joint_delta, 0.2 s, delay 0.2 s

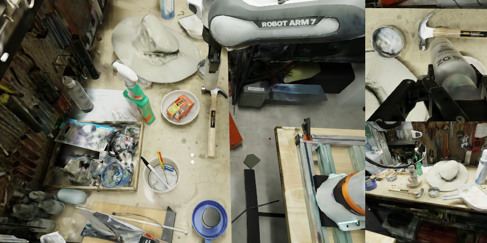R joints -13 2 -23 -114 0 117 -38, 458 -335 214, -2 -2 -100, -2 100 -2, 49. Camera 508 162 790, 4 -45 -89, -100 -8 -1

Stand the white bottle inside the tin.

R455591481601559478420460
